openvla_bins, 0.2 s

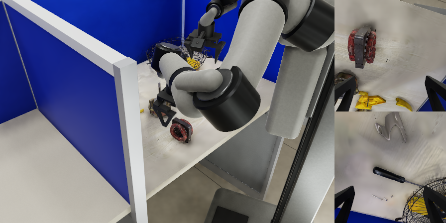R 134 -197 1135, 0 79 61, -92 -24 31, 89. L 16 10 926, -8 76 64, -51 52 -68, 89. Camera 715, 0 -79 -62

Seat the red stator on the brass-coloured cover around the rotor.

128 128 128 128 128 128 252 142 131 144 134 134 144 252
